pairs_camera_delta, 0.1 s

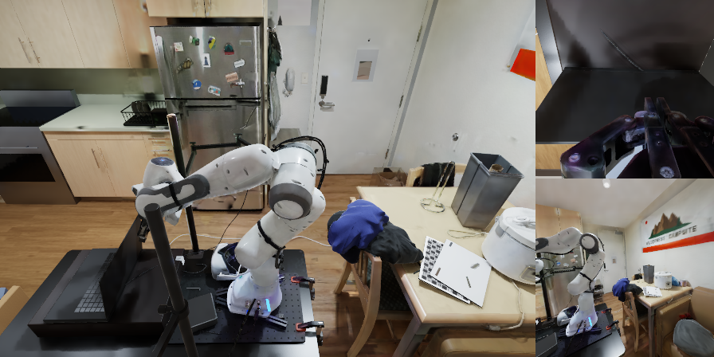R -461 221 992, -38 81 45, 7 51 -85, 8. Camera 1017, 0 -84 -54

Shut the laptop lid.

position x=-28 y=+25 z=+10 rotation rx=+1.4 ry=+2.3 rz=+0.8 grip=-6
